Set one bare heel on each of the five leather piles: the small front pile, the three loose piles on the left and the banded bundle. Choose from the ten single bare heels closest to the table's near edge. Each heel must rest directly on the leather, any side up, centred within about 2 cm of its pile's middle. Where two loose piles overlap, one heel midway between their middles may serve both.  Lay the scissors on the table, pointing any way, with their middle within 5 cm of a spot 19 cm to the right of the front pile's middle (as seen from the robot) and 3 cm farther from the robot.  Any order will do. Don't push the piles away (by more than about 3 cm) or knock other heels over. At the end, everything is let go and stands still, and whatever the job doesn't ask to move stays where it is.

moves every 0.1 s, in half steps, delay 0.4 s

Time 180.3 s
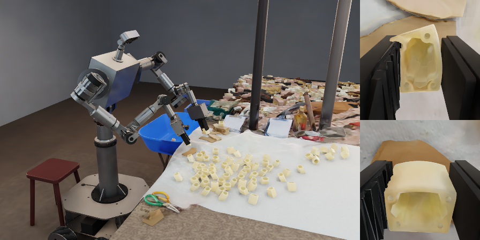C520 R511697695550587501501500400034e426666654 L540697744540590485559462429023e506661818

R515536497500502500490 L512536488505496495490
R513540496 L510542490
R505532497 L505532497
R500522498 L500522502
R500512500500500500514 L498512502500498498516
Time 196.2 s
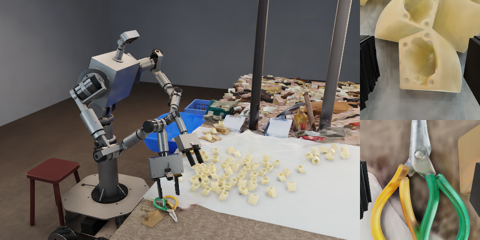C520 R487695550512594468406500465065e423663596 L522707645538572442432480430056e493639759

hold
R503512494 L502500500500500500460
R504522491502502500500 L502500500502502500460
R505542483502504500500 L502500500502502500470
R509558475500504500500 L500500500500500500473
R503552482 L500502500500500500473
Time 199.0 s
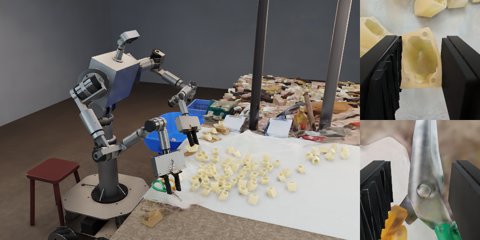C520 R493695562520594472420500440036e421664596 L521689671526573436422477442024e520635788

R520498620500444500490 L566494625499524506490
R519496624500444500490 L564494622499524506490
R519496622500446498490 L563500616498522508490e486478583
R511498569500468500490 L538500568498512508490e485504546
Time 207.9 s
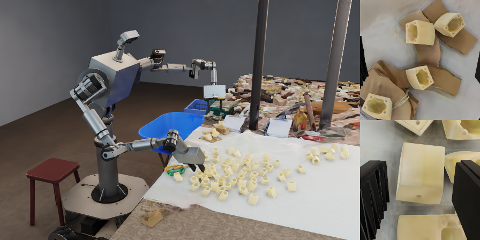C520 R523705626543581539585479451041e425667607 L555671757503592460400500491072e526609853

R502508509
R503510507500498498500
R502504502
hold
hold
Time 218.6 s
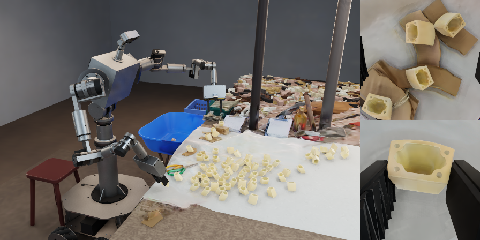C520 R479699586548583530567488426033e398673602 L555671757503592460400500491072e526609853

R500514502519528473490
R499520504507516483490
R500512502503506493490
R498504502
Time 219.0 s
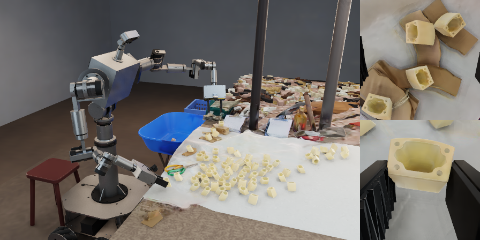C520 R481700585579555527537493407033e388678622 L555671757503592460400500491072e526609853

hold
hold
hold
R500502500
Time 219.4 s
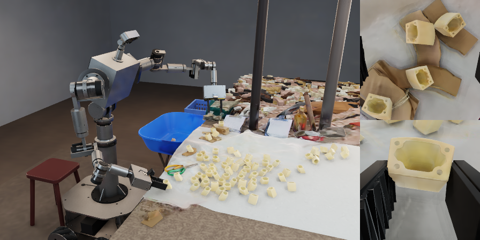C520 R481703585587544521526496403033e386678633 L555671757503592460400500491072e526609853

R500504500
R500504500499500504490
R500506500
R500506500
R500506500500500502490e483500493
R498506500499500504490e481500490
R496506499
R500504500
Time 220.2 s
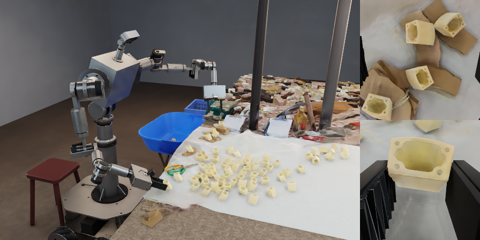C520 R481703585586546521526496403033e386678633 L555671757503592460400500491072e526609853

R500504500
R500504500
R500506500
R500506500e485500493
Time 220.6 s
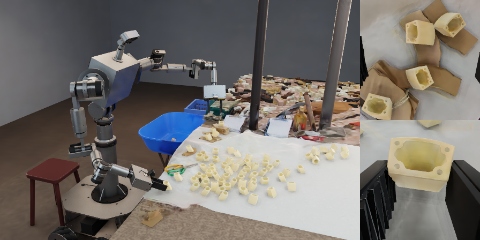C520 R481704585586547521526496404033e384678632 L555671757503592460400500491072e526609853

R500504500e483500491
R498506500
R500506500
R500506500
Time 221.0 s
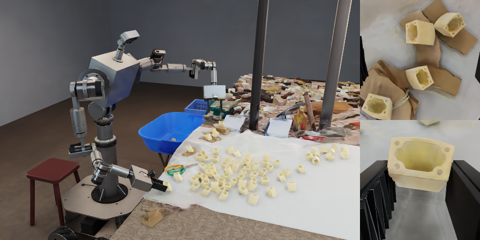C520 R481705585586547521526496404033e384678632 L555671757503592460400500491072e526609853

R500504500
R500504500
R500506500e487500493
R500506500e485500493
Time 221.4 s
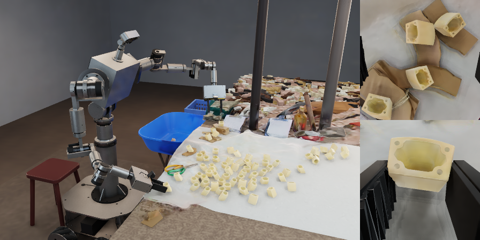C520 R481707585585548521526497404032e382678631 L555671757503592460400500491072e526609853

R498506500
hold
R500502500
R500504500
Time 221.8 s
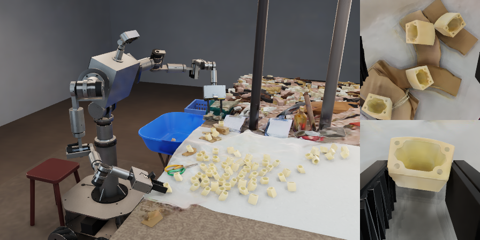C520 R481708585585547521526496404032e381678631 L555671757503592460400500491072e526609853

R500504500
R500502500500500502522
R500500500500500502522e487498491
R500500500500500500513e487498493
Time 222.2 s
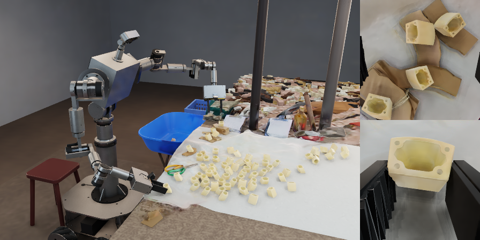C520 R481708585585548521526497404032e380678630 L555671757503592460400500491072e526609853

hold
hold
hold
hold
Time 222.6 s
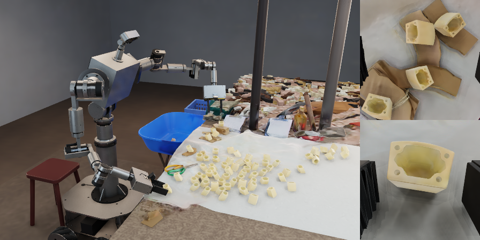C520 R481708585585548521526496404055e379678629 L555671757503592460400500491072e526609853

hold
hold
hold
R498486502
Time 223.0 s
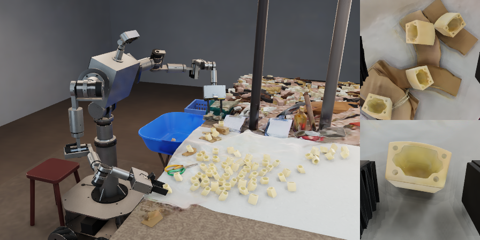C520 R481708585585548521526496404055e379678629 L555671757503592460400500491072e526609853

R493472503
R495442507
R496416511
R527434528508508514500
R561460542515516527500
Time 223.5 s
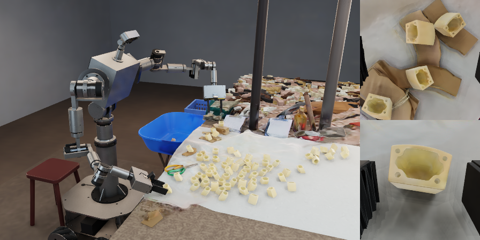C520 R480707585585548521526497403055e379678629 L555671757503592460400500491072e526609853

R585478553517518530491
R600490562518520532491e603498493
R606492561518520532493e621488497
R608490566521520530495
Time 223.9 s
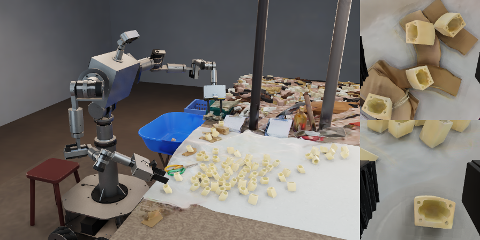C520 R484694590582554520521504402054e382678628 L555671757503592460400500491072e526609853

R608490562520520532494
R608492566520520532495
R601498558519518530495
R591508554517516528500
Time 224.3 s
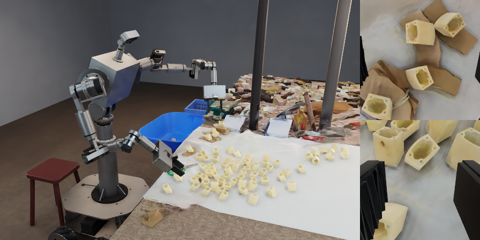C520 R504693603569571517501522403043e405676627 L555671757503592460400500491072e526609853

R558514536512512521500e558460487
R531516520510508514500e529480477
R512514502503504507500
hold
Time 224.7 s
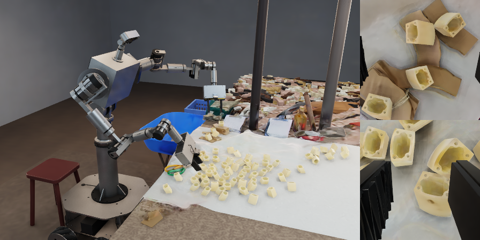C520 R525694616551583520479535409036e430666630 L555671757503592460400500491072e526609853

hold
hold
R506512503502500500500
R513524507504500499500
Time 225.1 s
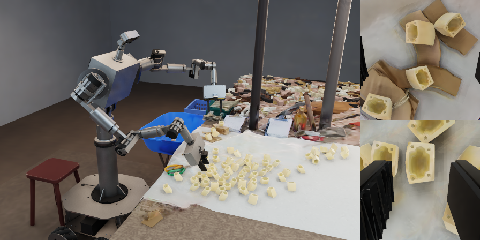C520 R531697620545587522471538412035e438661629 L555671757503592460400500491072e526609853

R513524509
R511524508
R507514505e496504487
Re497504485
hold
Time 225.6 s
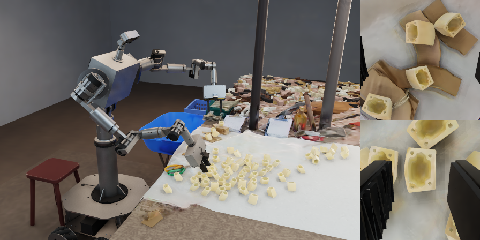C520 R533700620545586523471539412035e438661628 L555671757503592460400500491072e526609853

hold
hold
R500508498
R502514498
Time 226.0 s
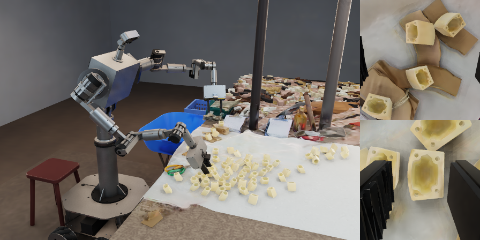C520 R534702622546586524472539412035e437662627 L555671757503592460400500491072e526609853

R504514503
R506514503
R504510503498498500465
R502504502498498500465e495504483
R500500500500500500478e497502483
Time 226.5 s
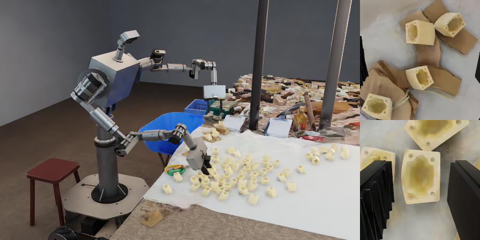C520 R535704621546586524471539413035e437662627 L555671757503592460400500491072e526609853

R498502498500500500478
R500500500500500500478
hold
hold
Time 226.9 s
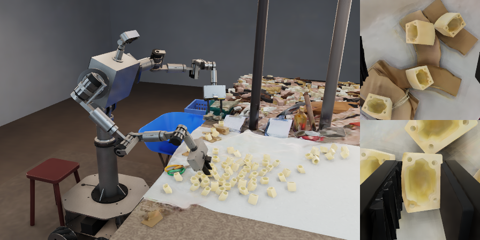C520 R536706622546586524472539412022e437662626 L555671757503592460400500491072e526609853

hold
R500498502
R498496502
R495496505500504500490
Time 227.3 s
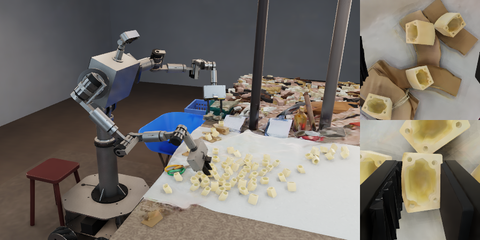C520 R535706621546586523472539412022e436662625 L555671757503592460400500491072e526609853

R492498511500508500490
R489502512500506500490
R490502510500504500490e486510497
R495502507e490508490
R498504500
R500502500500500500514
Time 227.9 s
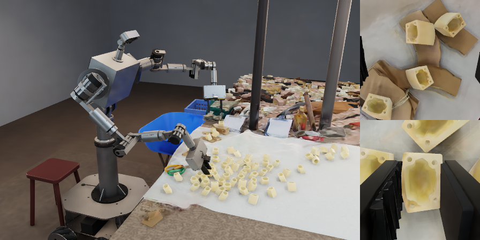C520 R534705622547586521469539413022e435663626 L555671757503592460400500491072e526609853

R502500502500500500508
hold
hold
hold
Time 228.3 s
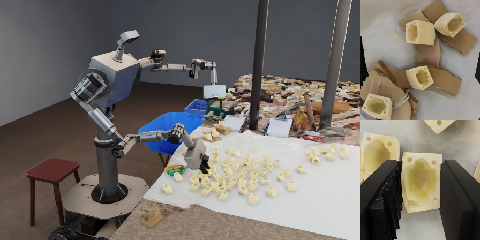C520 R533706625547586521468539414026e433665626 L555671757503592460400500491072e526609853

hold
R494488497
R487478493
R478460490
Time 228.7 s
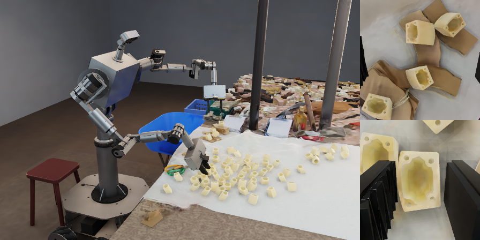C520 R533706625547586521468539414030e433665626 L555671757503592460400500491072e526609853

R468444486
R443450469498518500500
R419458454498538498500
R405480445497550495500e416546502
R395498441495558495500e402546510
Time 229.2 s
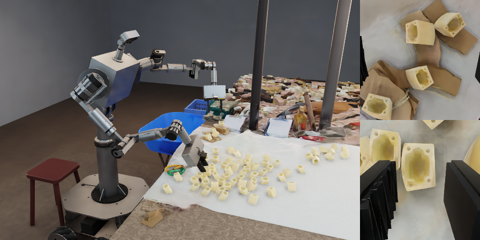C520 R529700623546586521468538413030e431666626 L555671757503592460400500491072e526609853

R387504440494560497505
R389504442496560497505
R387502442496560497500
R389502444496558497500
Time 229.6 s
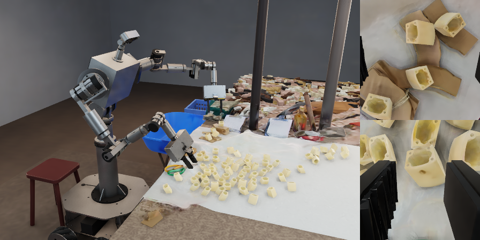C520 R512692612553585504443539427030e420672626 L555671757503592460400500491072e526609853

R415512447497556495500e407502339
R433530444494550499500e434490377
R467528459494534501505
R498524477496522499505
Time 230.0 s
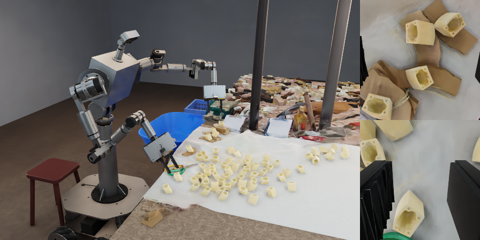C520 R488692600551583478418540460035e401677629 L555671757503592460400500491072e526609853

R503514494500510500500
hold
hold
hold
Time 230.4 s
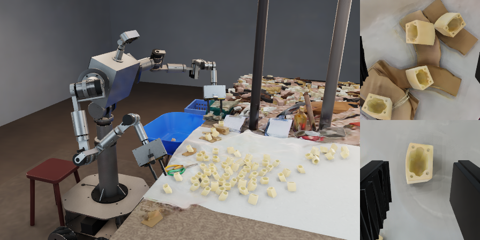C520 R477696590542581460409540488039e389677610 L555671757503592460400500491072e526609853

R509510498
R515520495498498498500
R516526491
R514528489
R512522490
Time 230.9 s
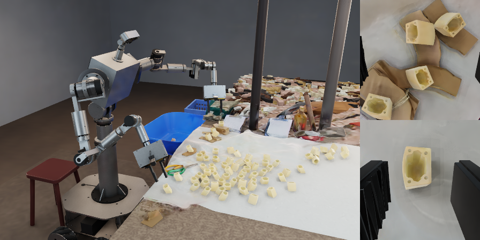C520 R477698589541581458409540490039e390678611 L555671757503592460400500491072e526609853

R507516493
R505514493
R505514493e501498486
R503508496500500502460e502498488
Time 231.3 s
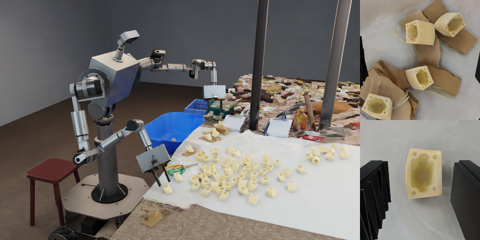C520 R481703587542581458410541489039e388678611 L555671757503592460400500491072e526609853

R500500498500500502460
R502498500500500500477
R500500500500500500477
R500500500500500500477
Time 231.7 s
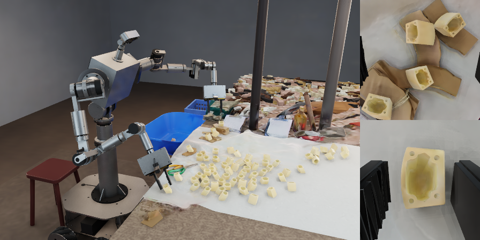C520 R482706586542581459410541489031e388677610 L555671757503592460400500491072e526609853

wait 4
R500484502
R497468504
R510448512500478498490
R518436522500458498490
R532448537500444500490
